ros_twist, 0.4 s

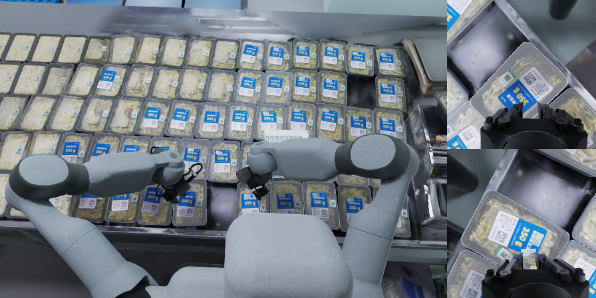R 427 -59 91, 0 0 -100, 87 50 0, 22. L 388 209 107, 2 -5 -100, -74 67 -5, 26. Camera -43 35 1319, 47 2 -88, 5 -100 0

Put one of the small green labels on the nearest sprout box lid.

right_twist: {linear: {x: -0.029, y: 0.024, z: -0.005}, angular: {x: 0.01, y: -0.01, z: 0.06}}
right_gripper: {position: 0.016}
left_twist: {linear: {x: 0.011, y: -0.013, z: -0.011}, angular: {x: 0.11, y: 0.03, z: -0.20}}
left_gripper: {position: 0.025}
